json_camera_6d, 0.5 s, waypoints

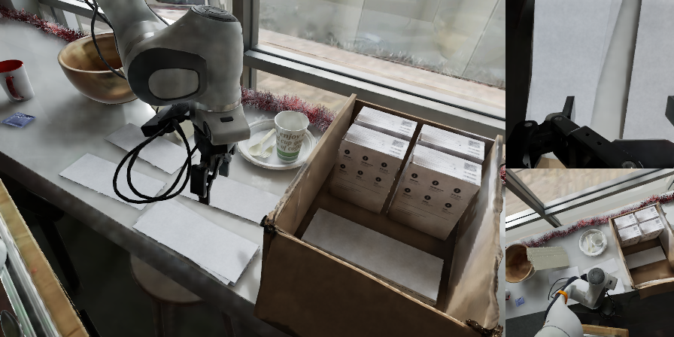R -79 42 702, -8 77 63, 35 -57 74, 87. Camera 603, 2 -74 -68
{"arm": {"position": [-0.079, 0.042, 0.702], "rotation": [-0.934, -0.279, 0.224, 0.349, -0.574, 0.740], "gripper": 0.087}}

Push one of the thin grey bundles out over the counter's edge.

{"arm": {"position": [-0.101, 0.078, 0.707], "rotation": [-0.870, -0.352, 0.346, 0.491, -0.545, 0.680], "gripper": 0.088}}
